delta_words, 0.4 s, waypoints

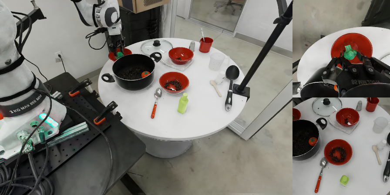R -210 552 887, -3 100 0, 57 2 82, 56. Camera 614, -3 75 66, 100 4 0

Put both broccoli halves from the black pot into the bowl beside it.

R right 6 down 17 away 5 ccw 1 tipright 2 close 34
